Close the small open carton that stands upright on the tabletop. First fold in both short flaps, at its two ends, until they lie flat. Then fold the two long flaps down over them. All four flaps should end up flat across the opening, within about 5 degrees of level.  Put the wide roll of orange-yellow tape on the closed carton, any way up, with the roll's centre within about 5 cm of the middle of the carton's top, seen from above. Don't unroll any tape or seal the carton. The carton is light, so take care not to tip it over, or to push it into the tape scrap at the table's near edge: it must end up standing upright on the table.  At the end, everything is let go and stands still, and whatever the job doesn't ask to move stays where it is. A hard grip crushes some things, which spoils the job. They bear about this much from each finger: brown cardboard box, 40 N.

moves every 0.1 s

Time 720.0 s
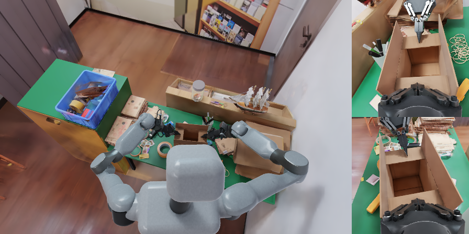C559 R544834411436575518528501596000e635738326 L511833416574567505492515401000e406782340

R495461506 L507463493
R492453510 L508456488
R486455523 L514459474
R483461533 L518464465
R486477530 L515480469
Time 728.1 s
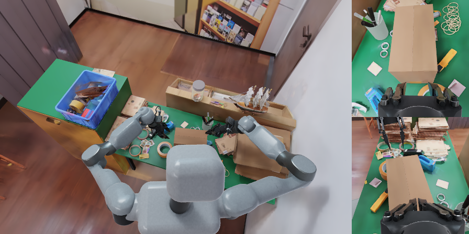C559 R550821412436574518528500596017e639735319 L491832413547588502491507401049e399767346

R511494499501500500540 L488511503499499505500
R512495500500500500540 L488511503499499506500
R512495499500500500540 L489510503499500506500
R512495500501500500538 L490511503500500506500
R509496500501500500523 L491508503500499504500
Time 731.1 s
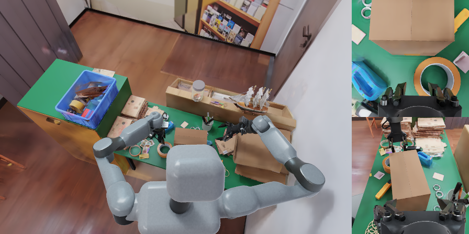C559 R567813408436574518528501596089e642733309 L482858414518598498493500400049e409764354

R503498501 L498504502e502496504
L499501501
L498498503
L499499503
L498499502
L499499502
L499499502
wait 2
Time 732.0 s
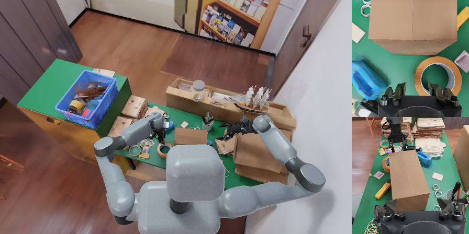C559 R567813408436574518528500596089e642733309 L482859414517599498493500400049e410764355

hold
L500504500
L501508500
L502511499
L503511498
L502511498
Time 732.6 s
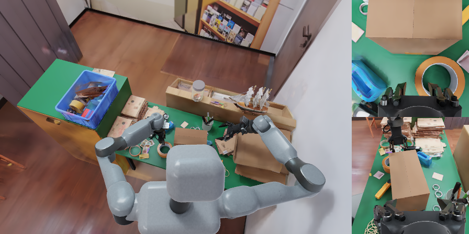C559 R568813408436574518528500596089e642733309 L482862415517599499493500400049e411765355

L502511499
L502509499
L502508499
L502510499
L502511498
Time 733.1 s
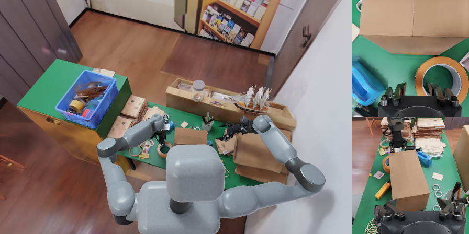C559 R568813408436574518528500596089e642733309 L483866415517598499493500400049e412767355

L502510498
L502508499500501499500
L502507499
L501507499
L502506500
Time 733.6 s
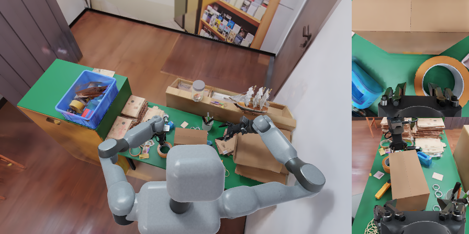C559 R568813408436574518528500596089e642733309 L483870415518598499493500400049e413769355

L503505499
L502503499
L501502499
hold
hold
hold
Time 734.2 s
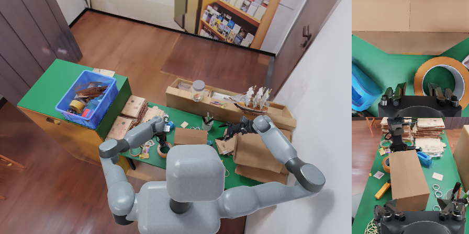C559 R567813408436574518528500596089e642733309 L484871414518598499492500400049e414769355

hold
hold
L500500500500500500460
L500500500500500500460
L500500500500500500461
L500500500500500500480
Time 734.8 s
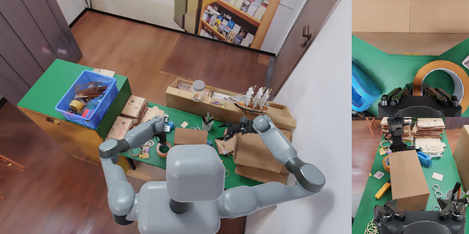C559 R567813408436574518528500596089e642733309 L484871414518598499492500400019e414769355

L500500500500500500482
L500500500500500500482
L500500500500500500482
L499490500
L497480499
L494463500
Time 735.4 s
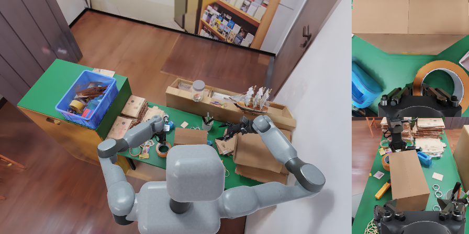C559 R567813408436574518528500596089e642733309 L482866413517598498492499400019e412768355

L493452500
L498466502
L501486501
L501499497
hold
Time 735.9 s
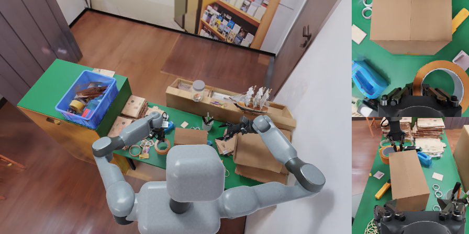C559 R567813408436574518528500596089e642733309 L481856414518598499492500400019e408762355

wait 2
L500477500
L501455500
L502441505
L503441504
L511447505
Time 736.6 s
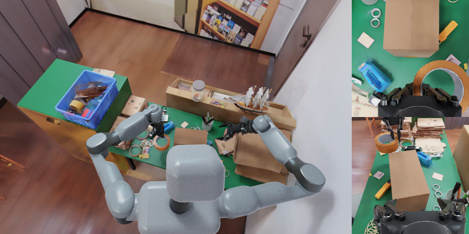C559 R567813408436574518528500596089e642733309 L482834413518598498493499400019e406751357

L520450507
L531468509e522426525
L533485513e531431526
L526496513502499504490e536455521
L527498513502500503490
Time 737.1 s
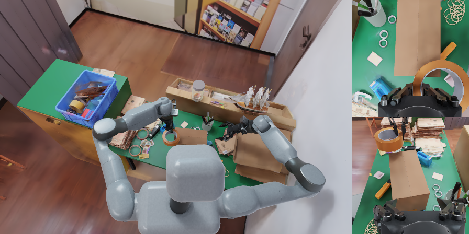C559 R567813408436574518528500596089e642733309 L498823416518598498492500400019e417729366

L531500512
L534501511
L533500512
L533500513
L534500513
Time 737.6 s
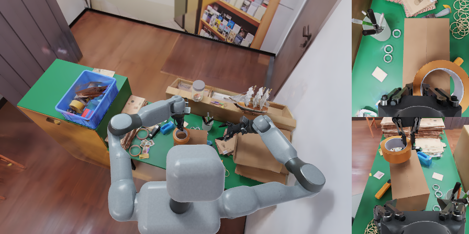C559 R567813408436574518528500596089e642733309 L515824420518598499492500400019e434727371

L533502512
L529504510
L524504508
L519503507
L512502505
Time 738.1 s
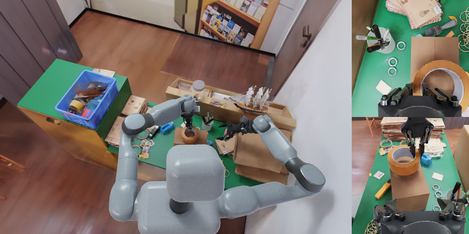C559 R567813408436574518528500596089e642733309 L528825423518598499492501400019e448729373

L506506503
L503509502e507502500
L503510501e505505500
L502508501
L502506501
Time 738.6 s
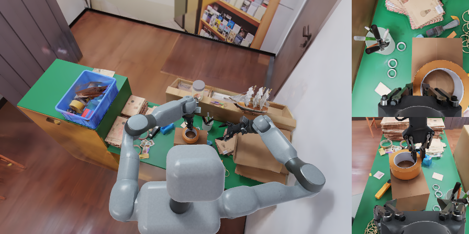C559 R567813408436574518528500596089e642733309 L529830424517598499492500400019e450732373

L503505501
L503504501
L504504500
L503504501
L503502500
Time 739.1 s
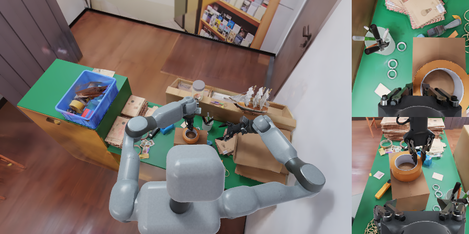C559 R567813408436574518528500596089e642733309 L530831424517598499492501400019e450736373

L502501500
hold
hold
L501501500500500500528
L501501500500500500528
L500500500500500500524
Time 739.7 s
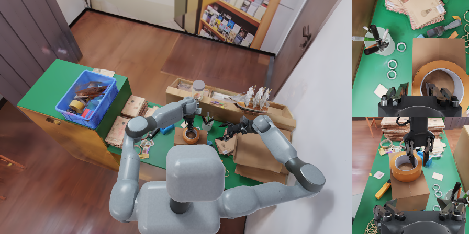C559 R567813408436574518528500596089e642733309 L530832424518598499492500400042e450737373

L500500500500500500507
hold
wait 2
L497485500
L494471500
L491462503
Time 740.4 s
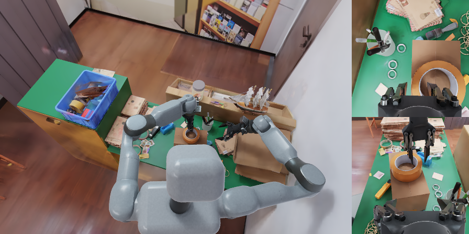C559 R567813408436574518528500596089e642733309 L530825424518598499492500400045e449731373

L489464503
L481463502500500501540
L474461503500500500540
L469461505501500500533
L470462503501500500513
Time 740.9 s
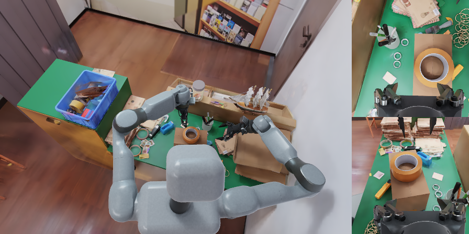C559 R567813408436574518528500596089e642733309 L518806426518598499493500400087e440718371

L483477501
L494493501e497490498
L501501498e503496500
hold
hold
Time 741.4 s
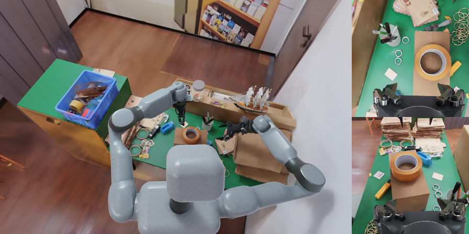C559 R567813408436574518528500596089e642733309 L515802426518598499493500400088e437713370

hold
hold
hold
hold
hold
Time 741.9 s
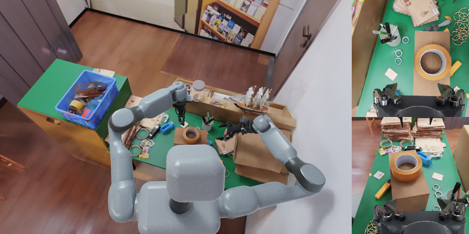C559 R567813408436574518528500596089e642733309 L515802426518598499493501400088e437713370

hold
hold
hold
hold
hold
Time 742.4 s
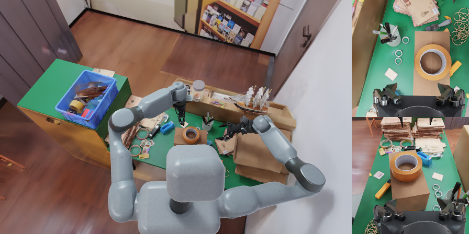C559 R567813408436574518528500596089e642733309 L515802426518598499493501400088e437713370

done
